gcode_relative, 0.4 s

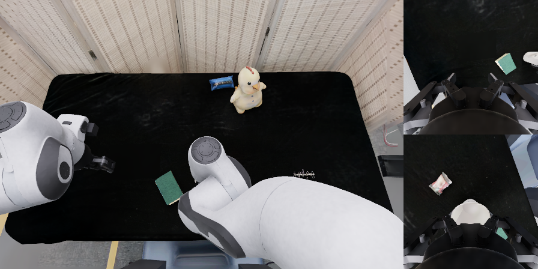R 386 -7 63, 0 0 -100, -87 49 0, 70. L 382 323 210, 0 0 -100, -7 -100 0, 85. Camera 225 -7 843, 40 2 -92, 3 -100 -1

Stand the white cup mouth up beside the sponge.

T1 G91 G1 X0.1 Y0.1 Z-0.4 A0.0 B0.0 C0.0 S70.0
T2 G91 G1 X1.3 Y-0.2 Z-0.7 A-0.2 B0.1 C-0.1 S85.0
